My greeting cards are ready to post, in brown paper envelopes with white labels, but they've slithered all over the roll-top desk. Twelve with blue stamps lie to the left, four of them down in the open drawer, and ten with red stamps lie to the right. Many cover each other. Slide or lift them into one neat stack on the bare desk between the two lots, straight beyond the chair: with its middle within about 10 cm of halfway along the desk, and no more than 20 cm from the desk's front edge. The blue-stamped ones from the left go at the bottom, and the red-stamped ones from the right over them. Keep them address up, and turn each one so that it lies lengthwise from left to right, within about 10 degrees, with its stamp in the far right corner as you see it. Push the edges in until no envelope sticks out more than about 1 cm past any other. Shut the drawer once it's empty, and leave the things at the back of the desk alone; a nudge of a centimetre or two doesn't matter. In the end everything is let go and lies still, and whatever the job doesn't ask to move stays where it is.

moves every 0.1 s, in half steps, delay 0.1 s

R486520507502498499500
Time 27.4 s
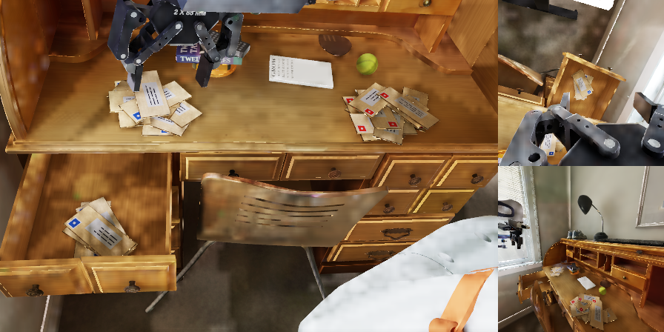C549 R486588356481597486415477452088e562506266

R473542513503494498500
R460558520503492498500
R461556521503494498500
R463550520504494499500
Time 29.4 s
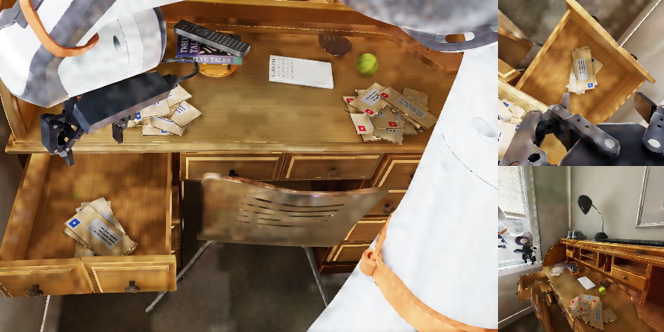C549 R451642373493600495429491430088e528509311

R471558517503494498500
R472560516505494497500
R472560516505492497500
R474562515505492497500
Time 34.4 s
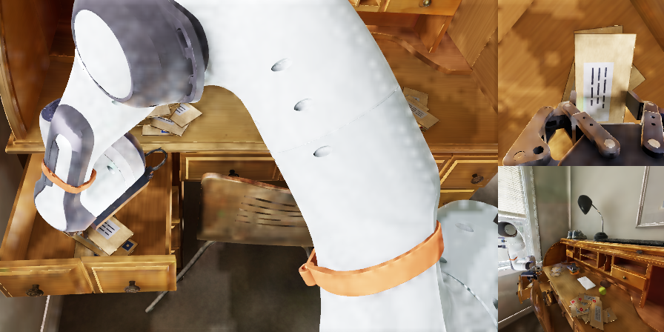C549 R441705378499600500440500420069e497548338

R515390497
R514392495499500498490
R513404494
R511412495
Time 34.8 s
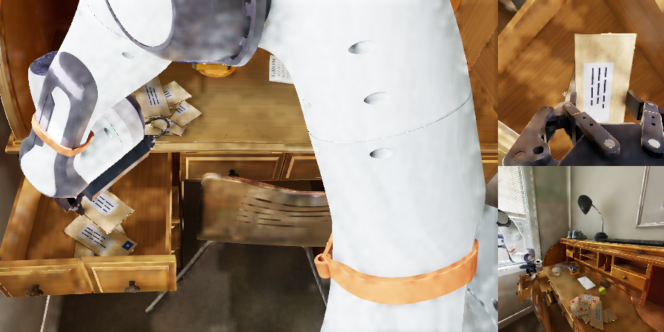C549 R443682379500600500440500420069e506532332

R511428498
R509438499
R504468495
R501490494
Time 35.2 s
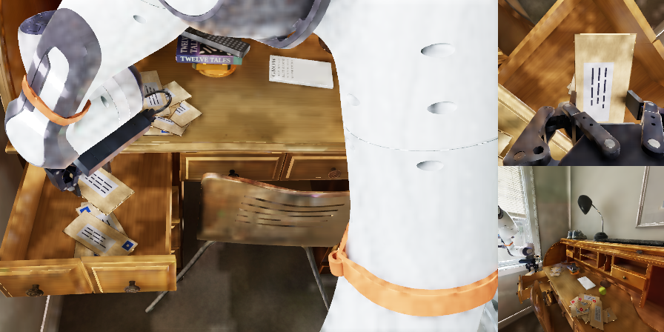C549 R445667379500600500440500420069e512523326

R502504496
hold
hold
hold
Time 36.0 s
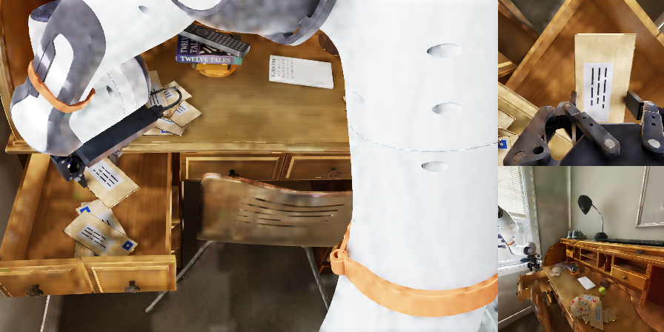C549 R449666384500600499429500429069e514522327

R536484550500536500490
R535484551499536498490
R537484552499536498490
R539486551499536498490
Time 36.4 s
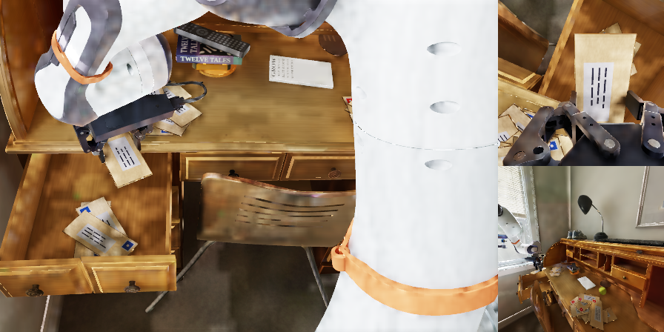C549 R457663395500600499413500451069e516522328

R541488547500536500490
R544490547500536500490
R546490546500536500490
R545490545499536498490
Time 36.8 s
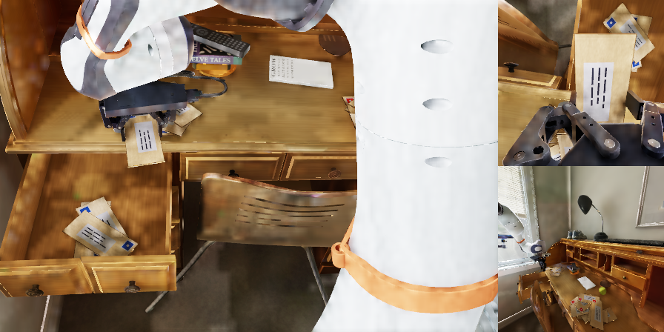C549 R466661405500600499403500477069e518522330

R548492542499538498490
R550494541499536498490
R551496540500536500490
R553496539500536500490
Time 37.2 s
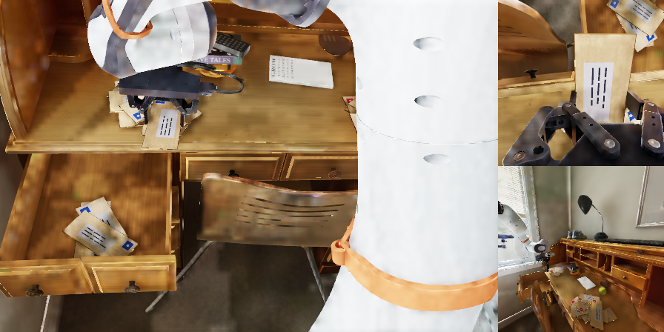C549 R477659414500600499400500505069e521522332

R553498536500536500490
R554500534499536498490
R556502532499536498490
R557500531499536498490
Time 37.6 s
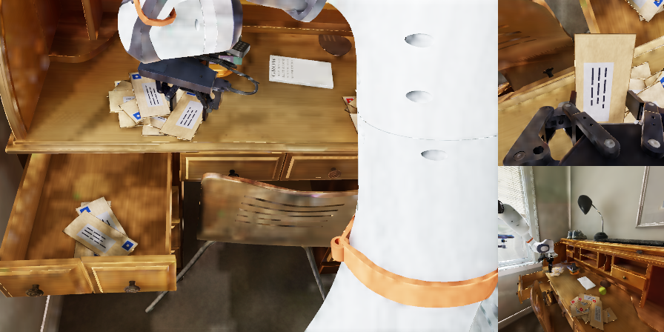C549 R491659422500600499407500536069e523522334

R558502529500536500490
R558502526500536500490
R558504526500536500490
R560504527500538500490
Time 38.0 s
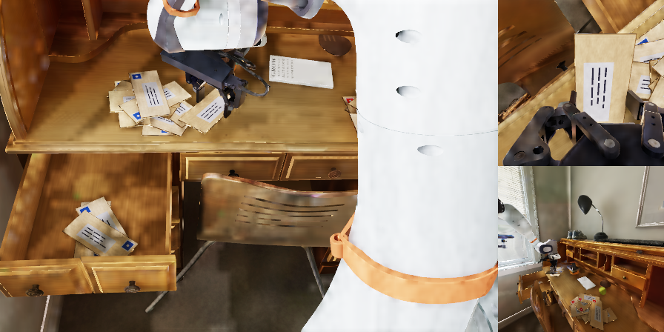C549 R502659427500600499418500557069e525523336

R560504527500538500490
R558504526499536498490
R558506526499536498490
R558506526500536500490
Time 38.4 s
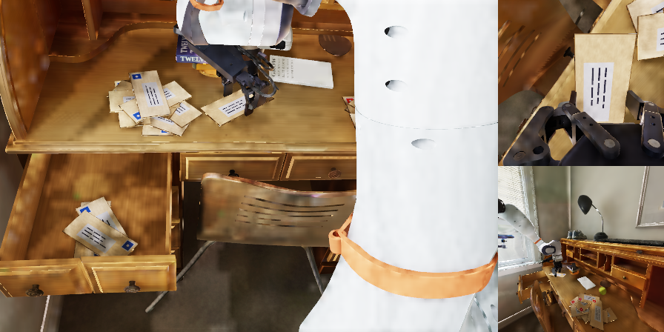C549 R515660433500600499437500578069e527524339

R560510525500536500490
R558512526500536500490
R555518528499536498490
R556522525499536498490
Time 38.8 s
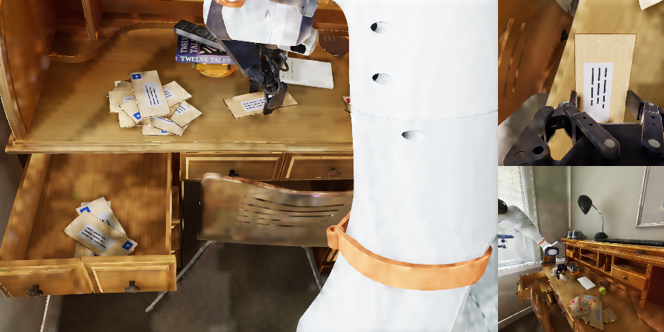C549 R528662438499600500461500592069e529527342

R552528523500534500490
R539528519500530500490
R524522515500520500490
R512520511500512500490
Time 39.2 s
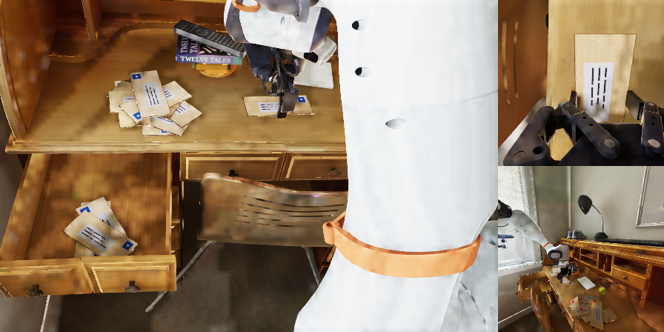C549 R538668441500600500483500599069e530532347

R510522508500510500490
R512524507500508500490
R506518506
R501510504
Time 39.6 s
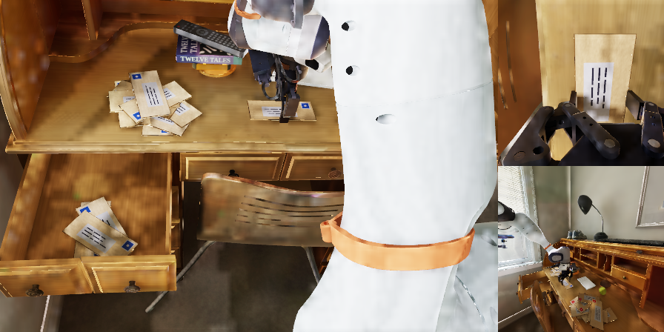C549 R541673442499600499490501599069e529535350

R501510504
R499516503
R499518503
R498512504
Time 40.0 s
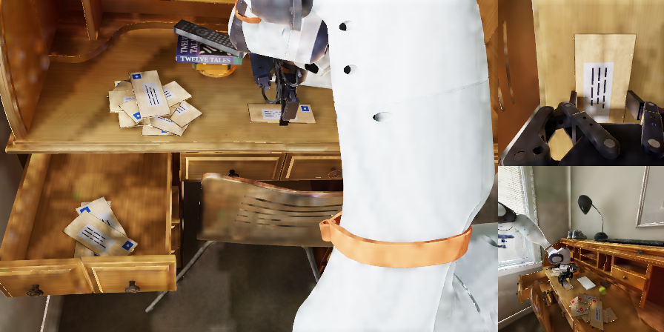C549 R541675443499600499490501599069e529537351

R499510506
R499506503500502500518
R499504503500502500518
R499500503500500500518
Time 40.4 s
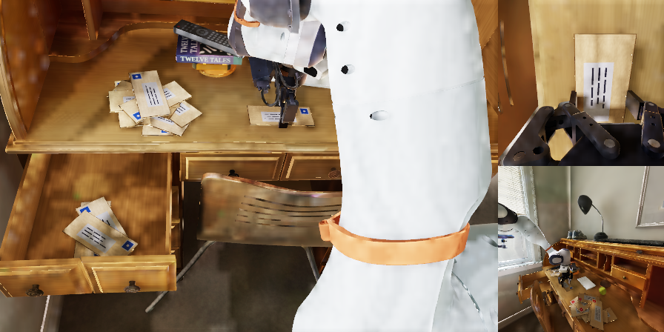C549 R541677443499600499490501600073e529538352

R498500501500500500511
hold
hold
hold
